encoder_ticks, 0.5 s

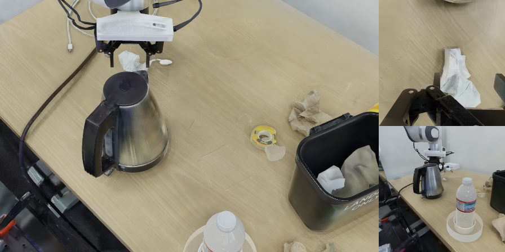R joints -13 17 28 -122 -5 133 -31, 523 147 72, -12 3 -99, -73 67 10, 72. Camera 111 -408 792, 43 39 -82, 68 -74 0
1905,2240,2362,655,1992,3557,1699,72

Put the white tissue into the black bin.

1937,2318,2329,659,1933,3618,1759,69
